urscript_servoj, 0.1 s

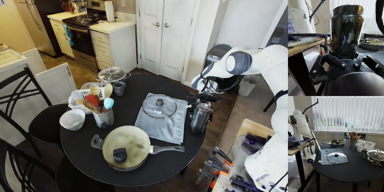R joints -44 72 0 -84 31 70 12, 343 -125 97, -30 95 -2, 95 30 1, 87. Camera 204 552 830, 50 -58 -65, -76 -65 -1
servoj([-0.7647, 1.2531, 0.0063, -1.4730, 0.5398, 1.2300, 0.2147])
rq_move(5)

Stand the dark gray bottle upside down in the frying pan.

servoj([-0.7832, 1.0646, 0.0635, -1.6640, 0.5654, 1.2756, 0.0663])
rq_move(121)
